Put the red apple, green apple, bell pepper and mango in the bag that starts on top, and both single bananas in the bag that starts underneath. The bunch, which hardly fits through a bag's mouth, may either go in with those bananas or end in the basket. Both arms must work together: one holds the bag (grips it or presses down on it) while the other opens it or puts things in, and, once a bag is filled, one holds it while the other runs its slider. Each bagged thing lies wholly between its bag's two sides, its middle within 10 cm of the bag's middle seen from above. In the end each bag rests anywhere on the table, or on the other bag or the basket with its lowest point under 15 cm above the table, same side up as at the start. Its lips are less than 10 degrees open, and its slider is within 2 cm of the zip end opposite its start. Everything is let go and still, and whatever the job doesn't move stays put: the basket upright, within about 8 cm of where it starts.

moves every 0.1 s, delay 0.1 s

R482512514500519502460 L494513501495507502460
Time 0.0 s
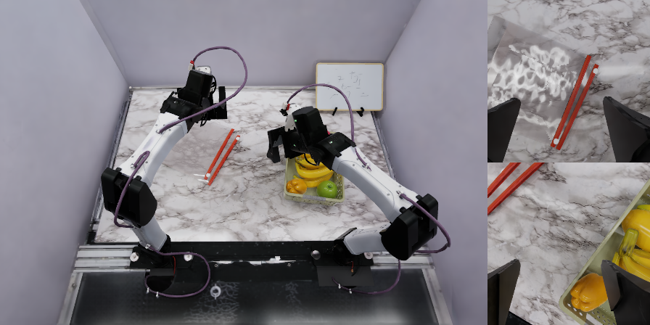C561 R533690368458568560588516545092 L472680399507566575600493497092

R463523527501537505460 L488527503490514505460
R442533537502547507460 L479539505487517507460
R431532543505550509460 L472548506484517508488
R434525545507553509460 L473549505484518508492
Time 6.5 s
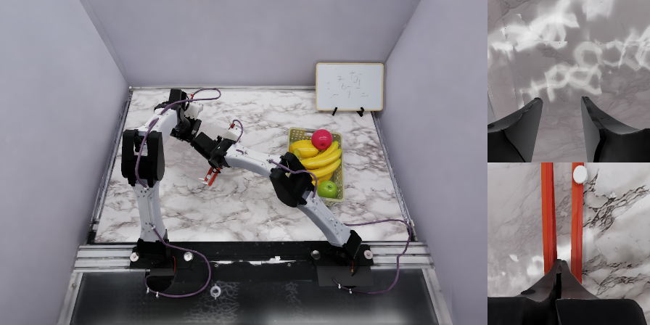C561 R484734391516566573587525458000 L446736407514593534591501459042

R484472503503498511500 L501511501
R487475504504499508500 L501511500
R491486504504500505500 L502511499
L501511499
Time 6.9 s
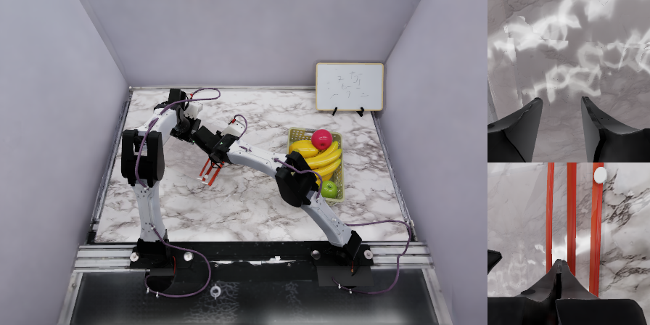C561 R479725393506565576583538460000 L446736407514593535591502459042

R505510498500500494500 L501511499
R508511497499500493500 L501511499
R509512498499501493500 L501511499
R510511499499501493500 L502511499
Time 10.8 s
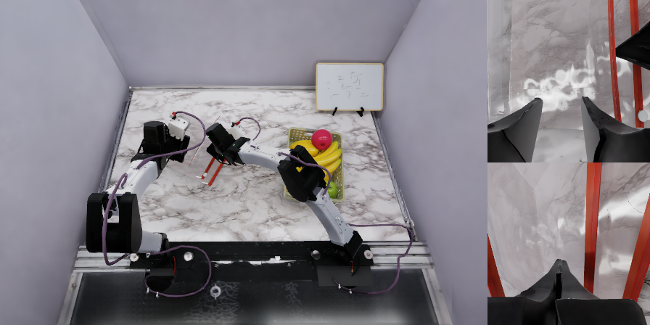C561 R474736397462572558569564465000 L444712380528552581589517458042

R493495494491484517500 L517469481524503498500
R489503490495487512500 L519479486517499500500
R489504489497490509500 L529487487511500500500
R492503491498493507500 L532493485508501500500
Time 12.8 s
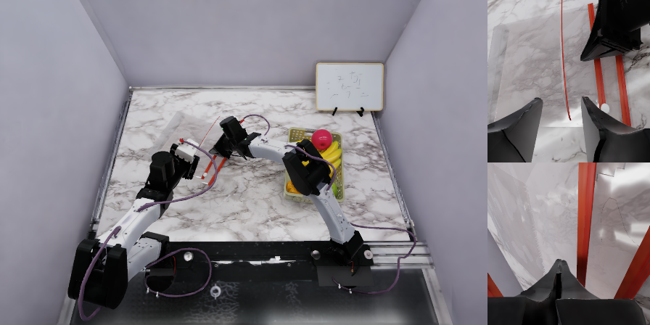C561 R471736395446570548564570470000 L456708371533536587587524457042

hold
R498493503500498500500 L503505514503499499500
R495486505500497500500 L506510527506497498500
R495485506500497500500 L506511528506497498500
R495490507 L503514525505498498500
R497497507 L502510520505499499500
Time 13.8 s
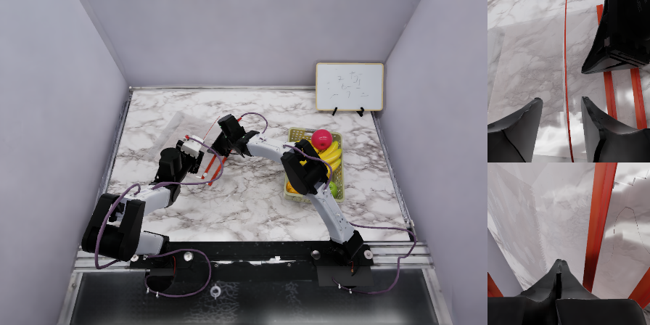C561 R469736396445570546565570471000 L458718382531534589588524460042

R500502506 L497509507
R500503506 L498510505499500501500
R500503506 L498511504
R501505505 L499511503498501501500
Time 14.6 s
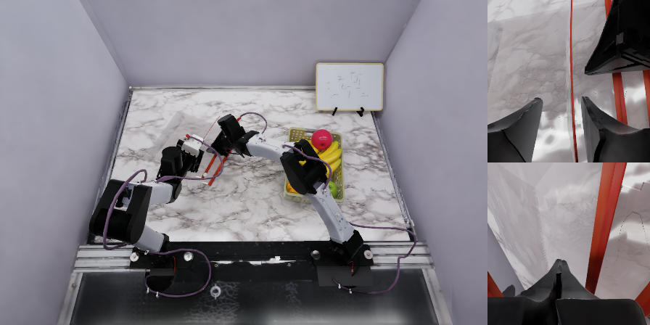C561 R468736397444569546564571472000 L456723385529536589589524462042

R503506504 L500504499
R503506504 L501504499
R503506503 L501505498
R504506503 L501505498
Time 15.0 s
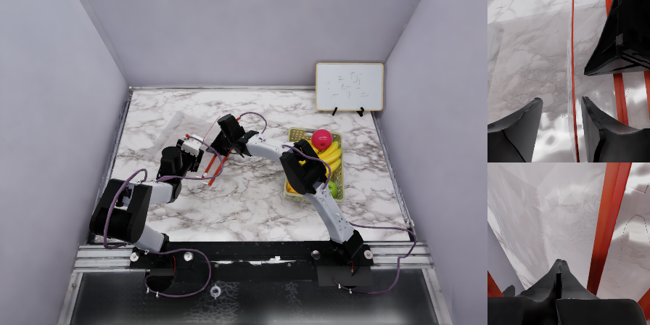C561 R468736397443568546564572472000 L456723385529535589589524461042

R505506502 L500504498
R505506501 L500503498
R505505500 L500502499
R505505500 L500502499
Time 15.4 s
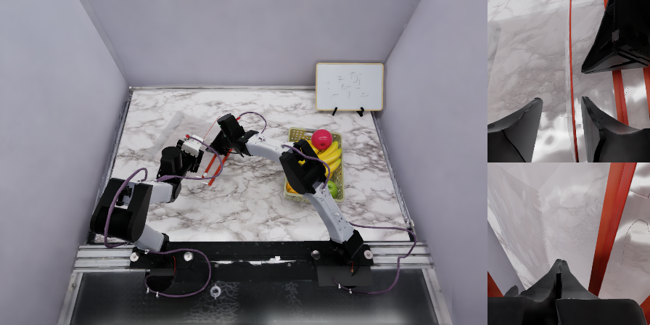C561 R468736397443568546564572473000 L457723385530536588589524460042

R505505500 L500502499
R505505500
R505505500
R504505500
R504505500
R504505500
R504504500
R504504500
R503503501
R503503500
R503503500
R502503500
R502503500
R502503500
R502503500
R502503499
R502503499
R502503500
R502503499 L500501499499500500460
R502503500 L500500499499500500460
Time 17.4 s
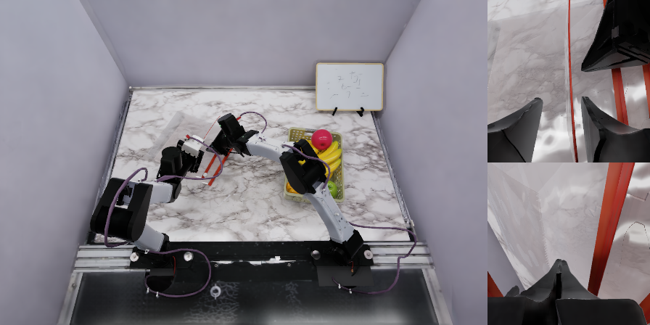C561 R468736398443568546564572472000 L457723385530536588588524460016

R502503500 L500500500499500500471
R502503499
R502503499
R502503499
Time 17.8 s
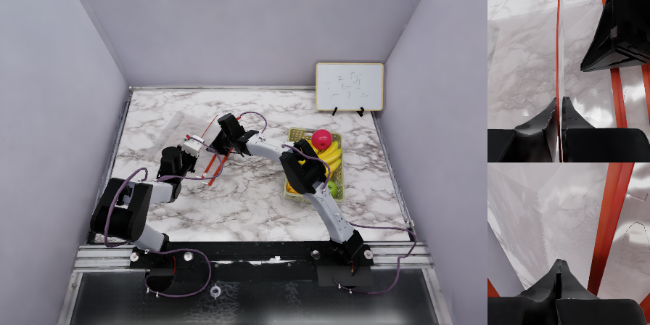C561 R468736398443568546564572472000 L457723385530536588588524460002

R502502499 L498496499501499507499
R502501499499500498500 L496492498502497513499
R503499498498500497500 L498487497503498516499
R503497498497500496500 L498484497504497518499
R503496497496500494500 L498484497504497517499
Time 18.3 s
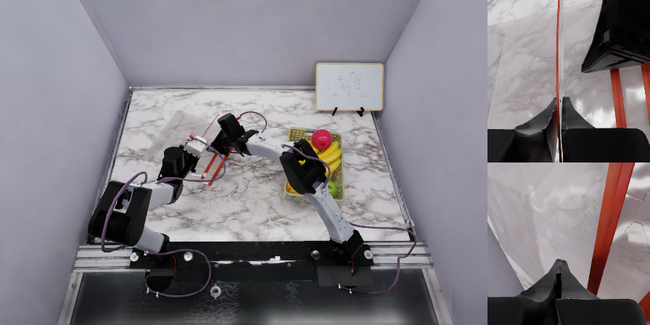C561 R469736398445570546565570472000 L458721384528536589585533460002

R502495497496500493500 L498481499505497517499
R499492497496499493500 L497478500506496518499
R495490497496499494500 L497475502508496518499
R490487499498499497500 L498471502509496518499
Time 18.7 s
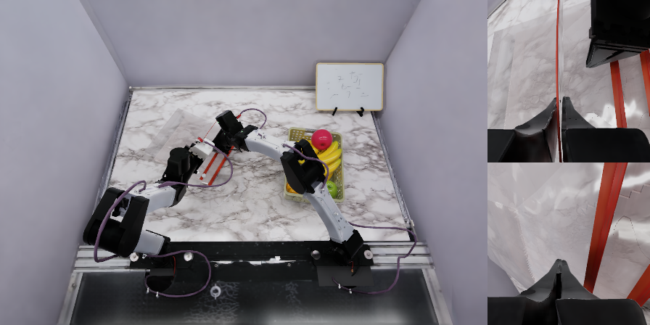C561 R471736398452576543571563468000 L460718382524536590579547460002

R485483501 L499469503510496517499
R484481501501498503500 L499467504511496517499
R483478500502498505500 L498467505511496516499
R483480498503498506500 L498466505512496515499
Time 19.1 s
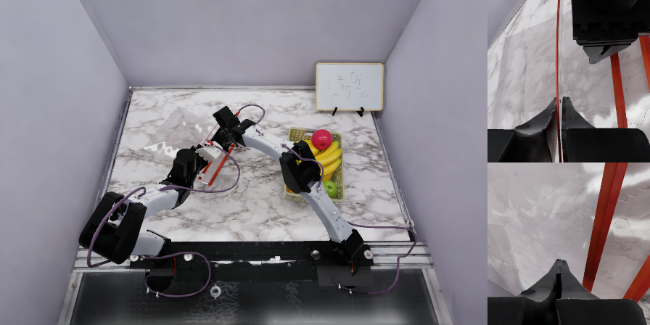C561 R471735399456580541574558466000 L462714381519535591568562461002

R482479499503498507500 L497465506512495514499
R482480499503498507500 L496467506511495511499
R482480499503498507500 L499466507511497509499
R481481498503498507500 L501466507511498507499
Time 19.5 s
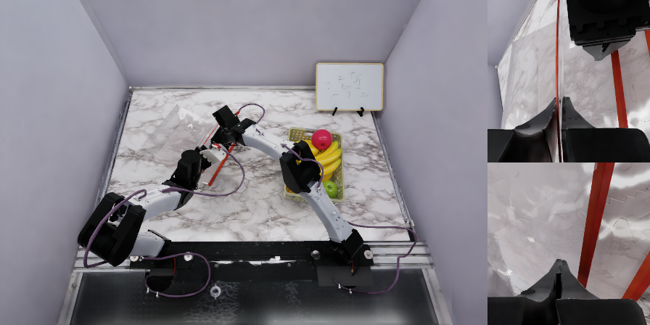C561 R472735399457580542575557466000 L462713381515535593562570464002

R481481498503498508500 L503466507512499507499
R481482497502498507500 L505465506512499506499
R483483498502498507500 L505464507511499504499
R484484499502498507500 L505463507511500502499
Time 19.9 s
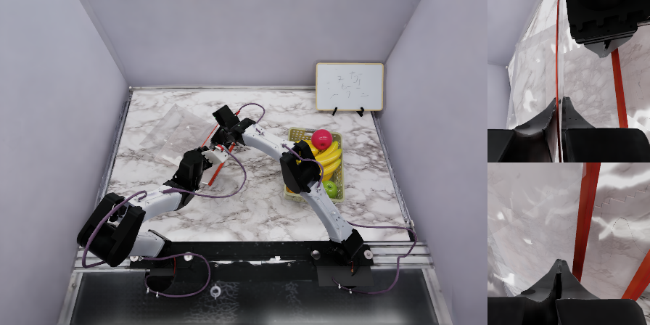C561 R471734399457580542574558466000 L461712380512534593556575466002

R485485498502498507500 L506465508510500499499
R487486499502498506500 L507466508510501498499
R488487499502498506500 L508468508510501497499
R490488499501498505500 L508469508509501496499
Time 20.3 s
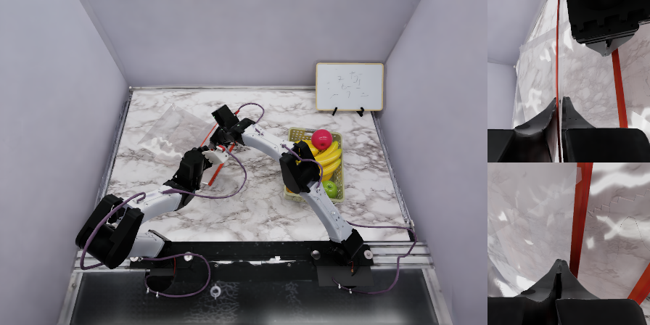C561 R470733400456579543573559466000 L461710380511533594554577467002

R491489499501498504500 L509470508509501495499
R493490499501498503500 L509471508509501495499
R495493499 L509474507508502495499
R498497498 L508480505506502496499
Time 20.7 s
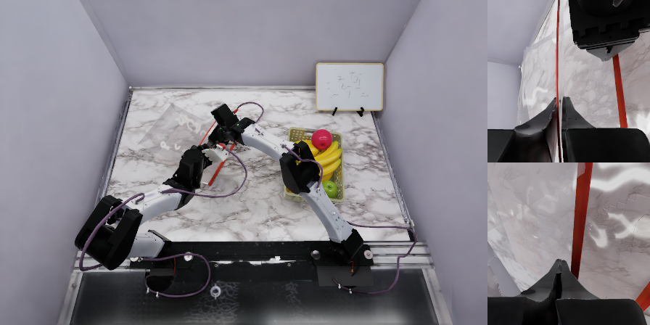C561 R468731400452577543571562468000 L462706382511529595555578470002

R502500498 L504487503504501497499
R504501501 L501495502
R506502502 L498501501
R506502502 L498501500
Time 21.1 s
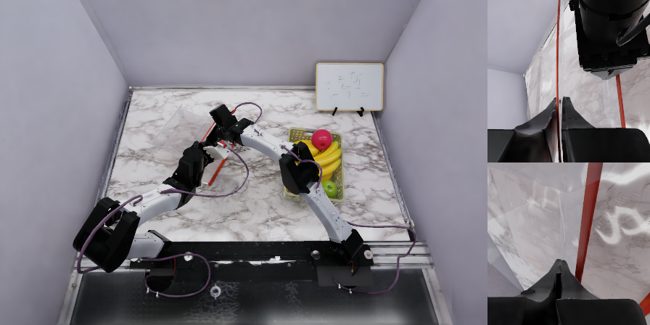C561 R466730399451576542571563469000 L464702382514526596556578471002

R506502502 L498501500
R506501502 L498501500
R505501501 L498501500
R504501500 L498501500
R504501500 L498501500
R504501500
R503501500
R505488498500500501500
R507475497501500503500
R519463491502500507500
R528453488504500511500 L498501500
R542442484504499510500 L497502500
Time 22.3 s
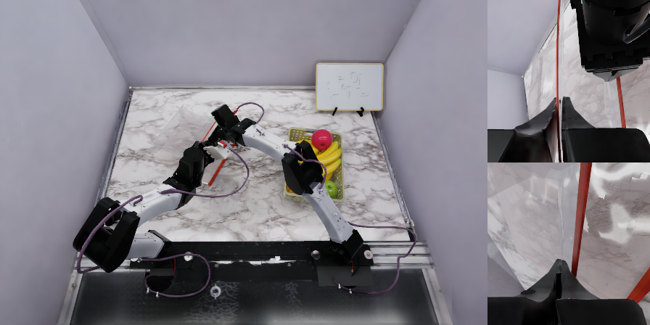C561 R471727394450576541571563469000 L465702382515525596558576471002

R549436485505499508500 L496502500
R564447485503493496540 L494496497496498503499
R577459482502487486540 L495491494491499504499
R583464484502482480540 L499475495492501503499
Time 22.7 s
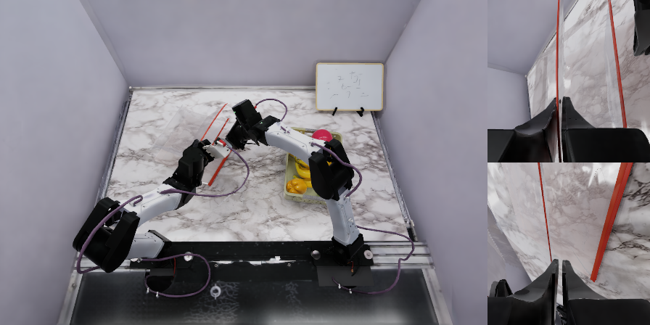C561 R491711389452577542574561472038 L463699383512523597558577474002

R588471482501479477540 L502463497494502502499
R587474485500480477540 L515477506491506497499
R584471490502481478537 L528495514486511493499
R580468498504482481514 L541515524481515489499
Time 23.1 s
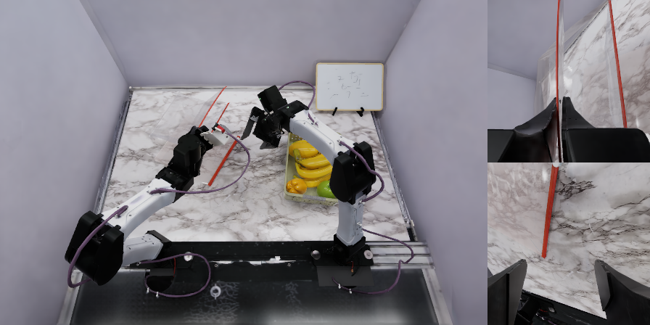C561 R521705386467589533591539485086 L467679388515518597563574477002

R578467502506483483508 L551528529478519486499
R577472507507485484500 L555531530477520485499
R575479510507487485500 L556528530477520483499
R573487512507488486500 L554521530479519483499
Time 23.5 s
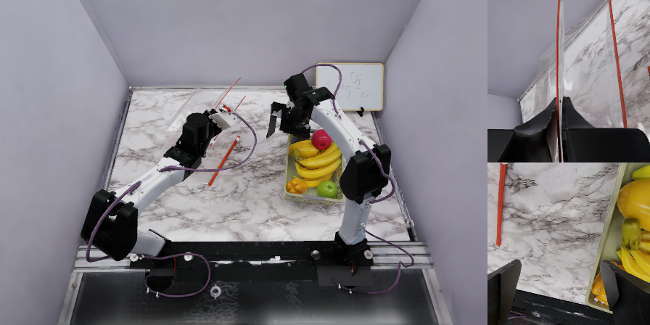C561 R542700387477592531597525497090 L478682399528526592568563462002

R571492515507489488500 L552518531480518483499
R570496519507490489500 L545519527482516486499
R570501521507491490500 L539521523483514488499
R568506520506495491500 L529525511485511492499
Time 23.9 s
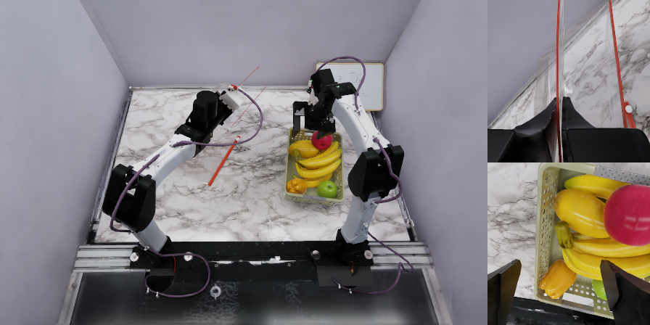C561 R565700390486594531599514505090 L490680412542527587571549450002

R566511520504498493500 L521527502487509495499
R544510516503499495500 L513529494488507498499
R523507514503499497500 L510529492489506499499
R504507513503498499500 L508527492490505500499
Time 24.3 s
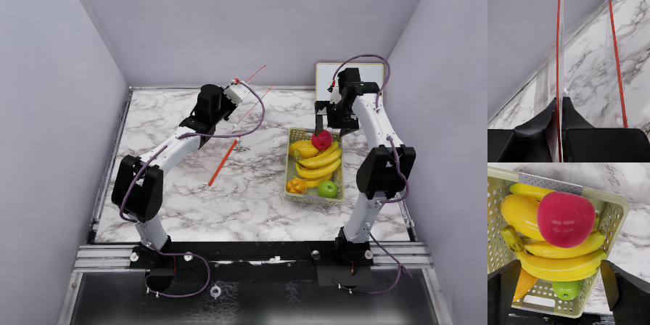C561 R583701392492595532600507504090 L493682414546528584571545446002

R496506512503498500500 L508526492490505500499
R496506512 L507525492491505500499
R496506512 L507525492491505500499
R496505511 L507525492491505500499
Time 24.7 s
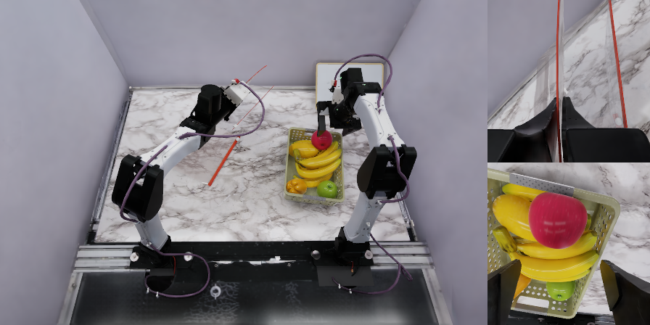C561 R583702393492594532600506506090 L494682414546529584572544446002

R496504509 L507525492491505500499
R497501506 L506524492491504500499
R498499503 L504520493492503501499
L501516494494502501499
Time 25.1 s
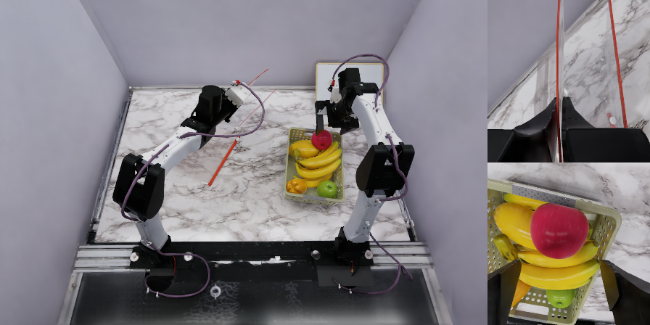C561 R582703395492594534600506507090 L495686413549533581570541441002

L500510495496501501499
L499506497
L499502499
L498501500
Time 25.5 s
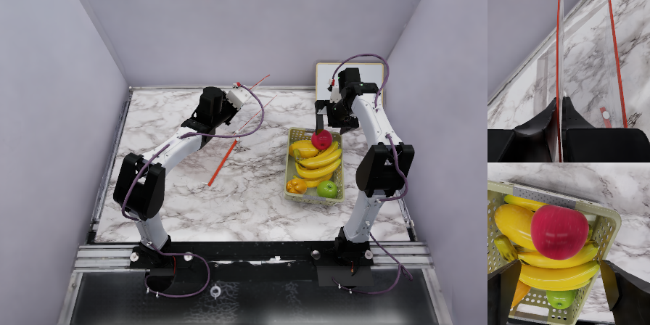C561 R582703395492594534600506507090 L496688412550535579569539439002

L498501500
hold
hold
hold
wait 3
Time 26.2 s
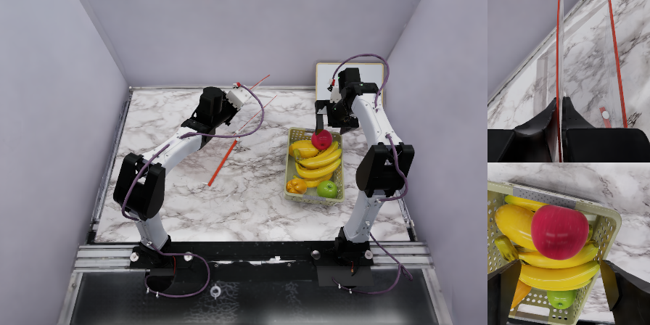C561 R582703395492594534600506506090 L496688412550535579569539439002

hold
hold
hold
hold
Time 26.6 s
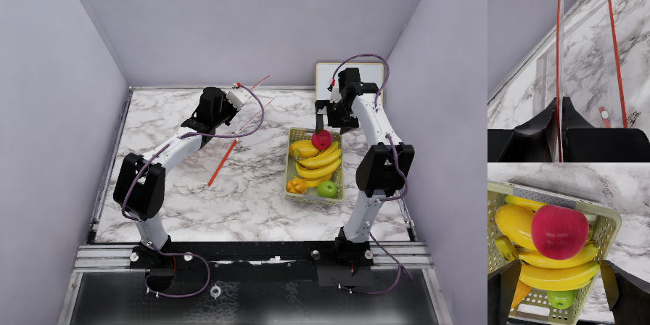C561 R582703395492594534600506506090 L496688412550536579569539439002

hold
R498512504501501499500
R497522508502501498500
R496525509503501498500
R497528510502501498500
R498526511503501498500
R500524512503501498500
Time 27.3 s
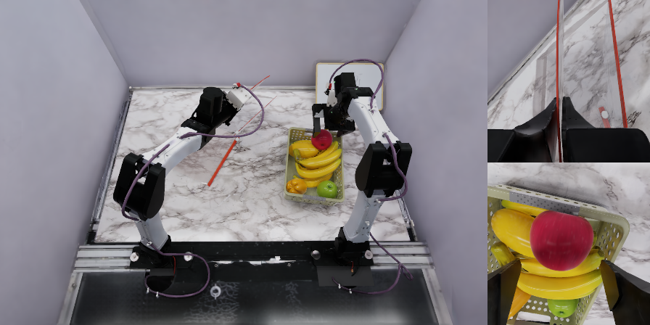C561 R581710397493594535600506506090 L496688412550536579569539439002

R500520508
R500518506
R500517504500500499500
R499517502
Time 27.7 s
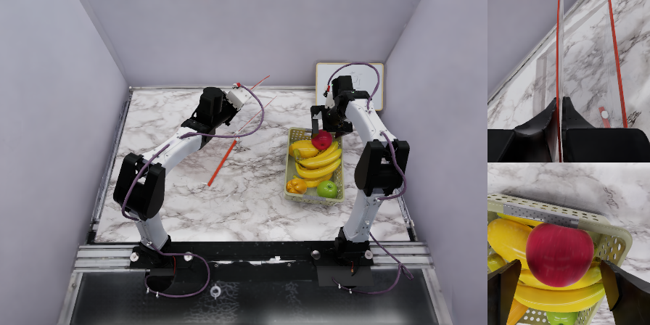C561 R581713397493593535600505506090 L496688412550536579569539439002

R499517501
R499518500499500499500
R500518500
R500516501
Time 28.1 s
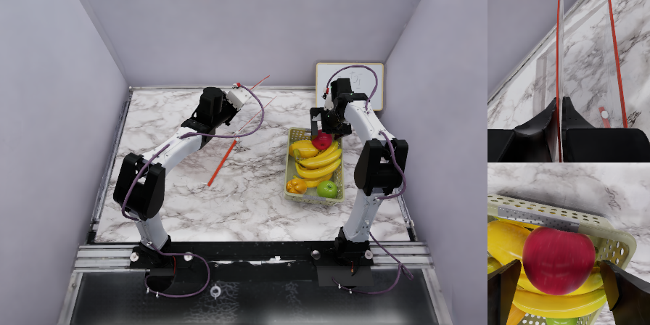C561 R581716397493594534600505506090 L496688412550536579569539439002

R500514501
R500511501
R500509501
R500509501
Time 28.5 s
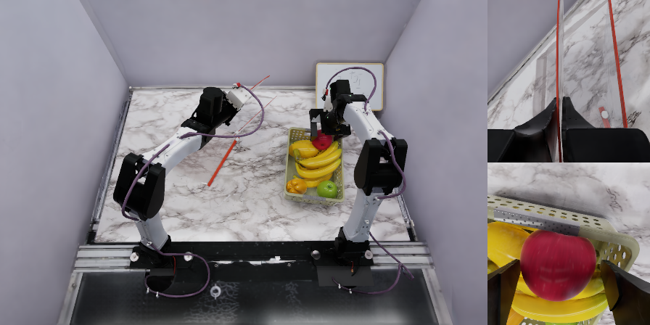C561 R581717397493594534600505506090 L496688412550536579569539439002

R500509500
R500508500
R499505500
R500502501
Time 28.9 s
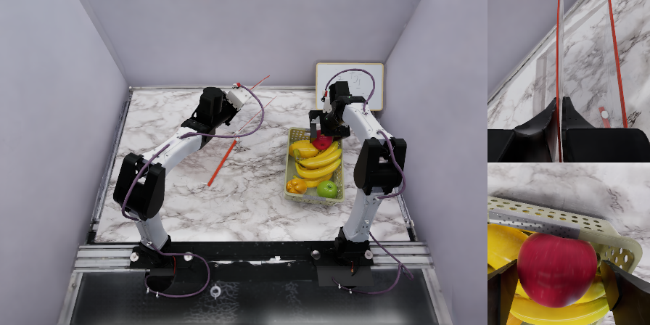C561 R581719397494594534600504506090 L496688412550536579569539439002

hold
hold
hold
hold
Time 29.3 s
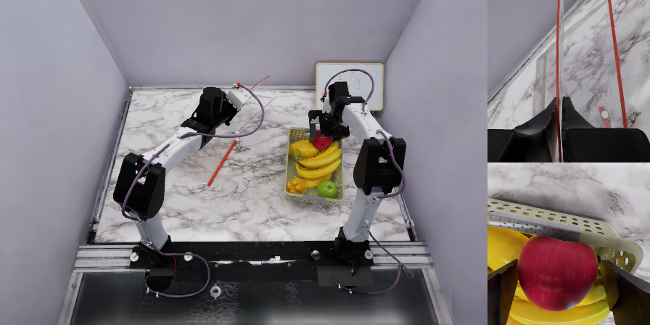C561 R581719398494594534600504506090 L496688412550536579569539439002

R500500499499500500472
R500500499499500500472
R500500499499500500479
R501499499499500500485
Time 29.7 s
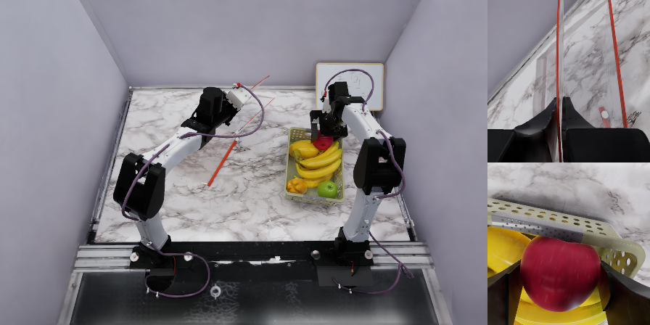C561 R581720398494594534600504506077 L496688412550536579569539439002

R501499499499500500486
R500499499499500500486
R501477490497500500490
R502455481495500500490
R495439485500497501490
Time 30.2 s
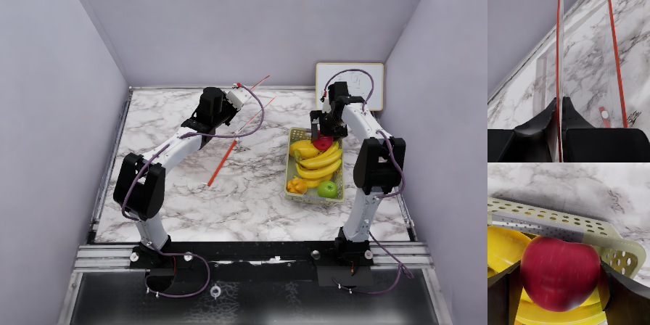C561 R581717396494595532600504505077 L496688412550536579569539439002

R488431493506494503490
R470436504515488507490
R454440514522482510490
R438445523528477513490
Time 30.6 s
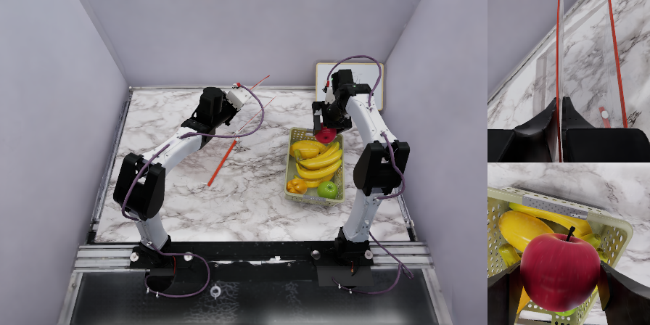C561 R576703397490593536599506511077 L496688412550536579569539439002

R429448533534474515490
R427450538536473517490
R427452537536472517490
R428452535535472517490
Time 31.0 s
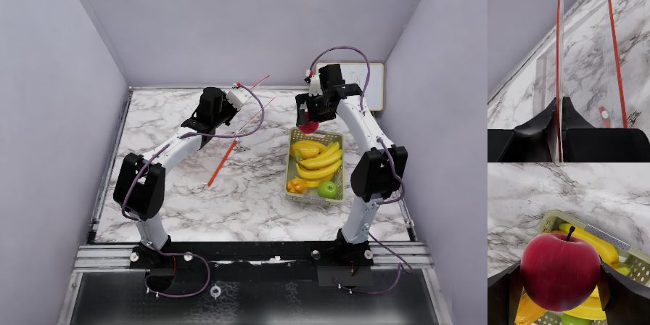C561 R556696404470580552593512535077 L496688412550536579569539439002

R427450533536472517490
R427449531536471517490
R426450529536471517490
R431459527532472514490
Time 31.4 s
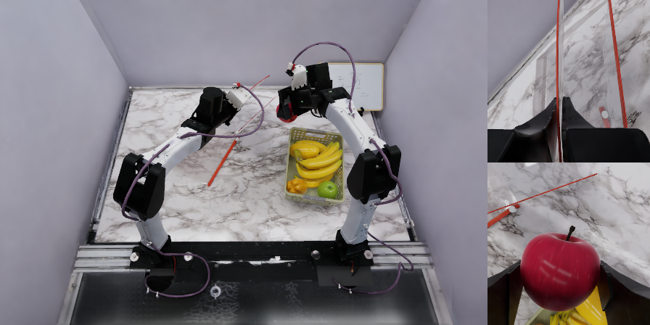C561 R537687412447560560580511559077 L496688412550536579569539439002

R435472525528473511490
R454482519520480507490
R471479513516486506490
R485470508514491505490
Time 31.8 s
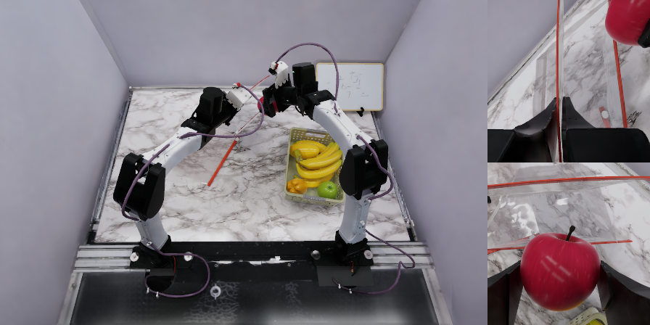C561 R523690416434550556567507574077 L496688412550536579569539439002

R490464507514494506490
R492465507513495505490
R493467506512495505490
R494471504510496504490
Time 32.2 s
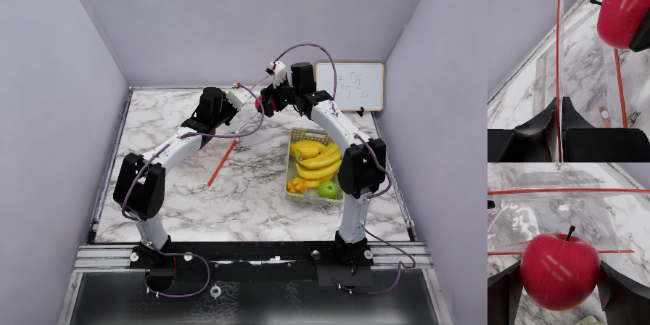C561 R521686418430544556564504576077 L496688412550536579569539439002

R496476502508497503490
R499484500505499502490
R500489499
R501492498
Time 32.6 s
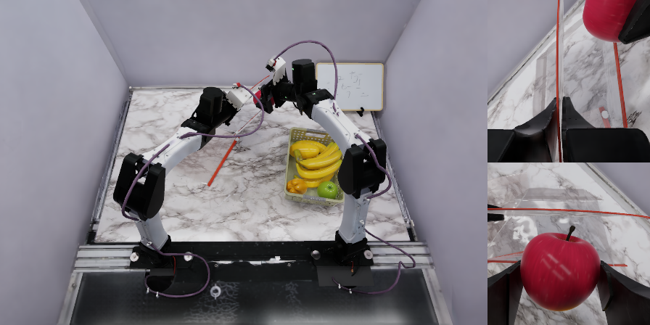C561 R520682419428540557562501578077 L496688412550536579569539439002

R502494498
R502498498
R501503499
R501506500
